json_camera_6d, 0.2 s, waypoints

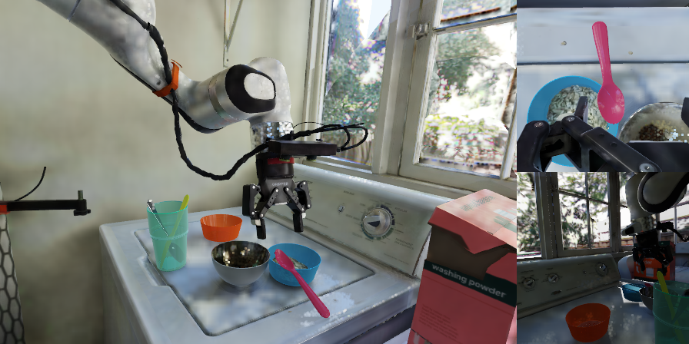R 44 125 599, 9 99 -7, -84 4 -54, 84. Camera 348, 6 -98 -17
{"arm": {"position": [0.044, 0.125, 0.599], "rotation": [0.536, -0.105, -0.838, -0.839, 0.039, -0.542], "gripper": 0.084}}

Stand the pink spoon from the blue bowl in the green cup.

{"arm": {"position": [0.060, 0.123, 0.608], "rotation": [0.609, -0.122, -0.784, -0.784, 0.057, -0.618], "gripper": 0.084}}
